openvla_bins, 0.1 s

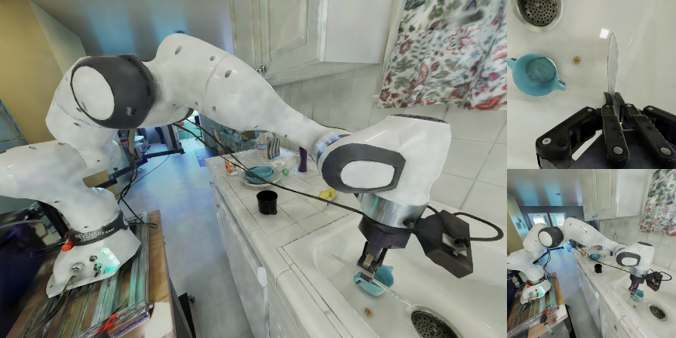R 263 242 371, 4 92 38, -76 27 -59, 8. Camera 585, -7 -92 -38

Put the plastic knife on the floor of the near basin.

129 139 132 128 132 129 0
